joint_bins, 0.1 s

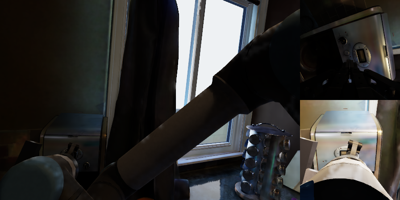R joints -124 -46 92 -178 -153 -31, 551 -469 262, -24 -91 -33, -34 -25 91, 1. Camera 593 74 510, -44 -89 -9, -90 44 9

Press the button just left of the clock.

128 128 125 132 129 164 0
